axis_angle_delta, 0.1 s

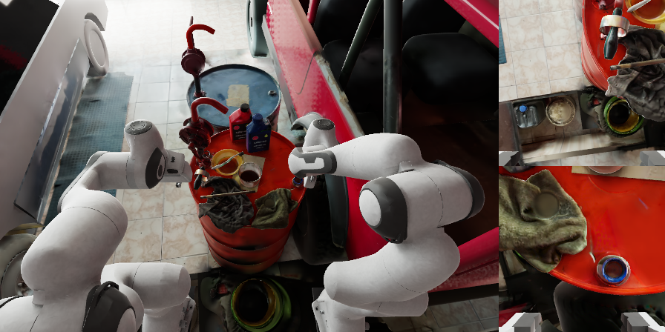R 466 -212 174, -3 1 -100, 99 -12 -3, 52. L 330 314 297, -1 0 -100, 1 -100 0, 78. Camera -144 34 1101, 57 -1 -82, 1 -100 2

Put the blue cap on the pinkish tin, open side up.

right position: -0.8 -0.4 -0.1; rotation: -0.65 -0.47 -0.60 0.5; gripper: 5.4
